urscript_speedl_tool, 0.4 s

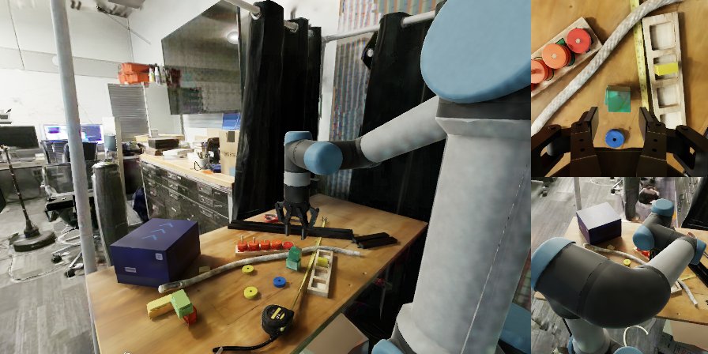R 90 339 669, 0 100 0, 87 0 -50, 43. Camera 461, 0 24 97, 100 1 0

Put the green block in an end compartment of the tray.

speedl(in_tool([0.001, -0.002, 0.101, 0.00, 0.00, 0.00]), a=5)
rq_move(127)
